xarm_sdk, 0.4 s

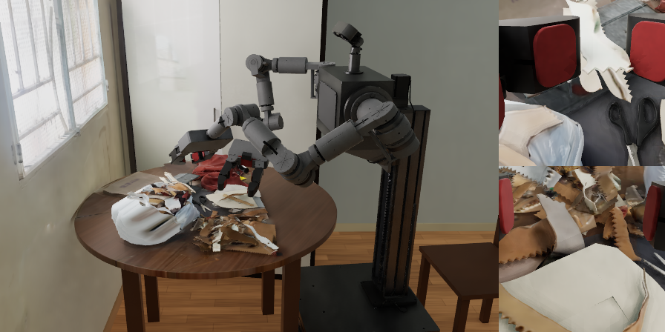R 422 -107 95, 35 87 -34, 94 -33 13, 106. L 625 -161 203, 37 -72 -58, -92 -39 -10, 3. Camera 561 1777 880, -10 -93 -34, -99 10 0
right.set_servo_cartesian([421.9, -107.2, 95.5, 159.1, -68.8, 90.4])
right.set_gripper_position(850)
left.set_servo_cartesian([624.8, -161.0, 203.0, -170.1, -53.8, -75.1])
left.set_gripper_position(23)

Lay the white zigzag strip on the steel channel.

right.set_servo_cartesian([421.8, -107.0, 95.6, 159.0, -68.8, 90.5])
left.set_servo_cartesian([671.9, -171.3, 153.1, -171.8, -55.6, -59.9])
left.set_gripper_position(0)
